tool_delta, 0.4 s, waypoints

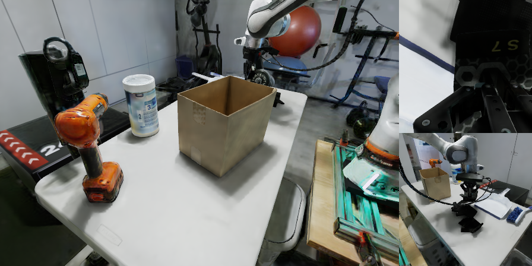R 248 322 946, 0 100 0, 6 0 -100, 13. Camera 439, 2 56 83, 100 -3 0

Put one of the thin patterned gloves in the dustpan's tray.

R455340527499500477487
